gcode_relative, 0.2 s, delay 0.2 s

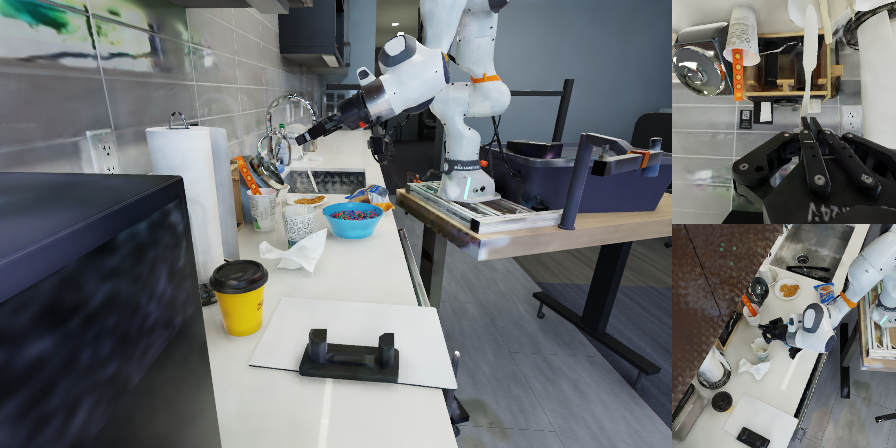R 612 276 281, 81 -38 -45, 42 91 0, 8. Camera 750 1113 380, -24 -91 -34, -97 25 1

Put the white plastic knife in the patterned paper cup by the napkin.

G91 G1 X-0.7 Y-1.4 Z-28.4 A-0.2 B0.0 C-0.3 S0.1
